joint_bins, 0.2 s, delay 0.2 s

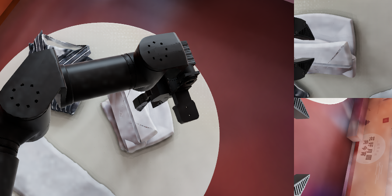R joints 5 -14 -21 -139 12 74 48, 478 -340 176, 77 21 -60, 26 -97 -1, 108. L joints -89 20 -105 -66 -5 -1 -91, 497 138 114, -8 29 -95, -62 74 28, 39. Camera 200 32 957, 35 12 -93, 33 -94 0

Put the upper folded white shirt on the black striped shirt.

128 128 128 128 128 128 128 255 130 125 127 135 128 123 129 94
